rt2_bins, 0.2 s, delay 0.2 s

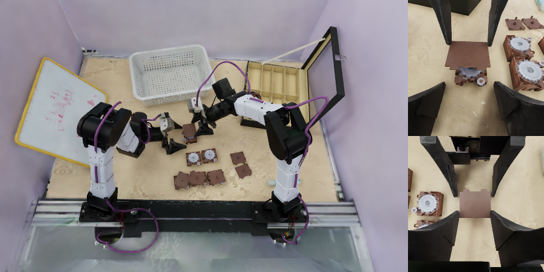R 318 7 79, -16 83 -53, 98 22 4, 56. L 305 59 23, 21 -96 -19, -98 -21 1, 87. Camera -186 12 975, 46 -4 -89, 0 -100 4

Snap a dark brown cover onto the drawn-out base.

0 128 128 128 128 128 128 214 128 128 128 128 128 128 6
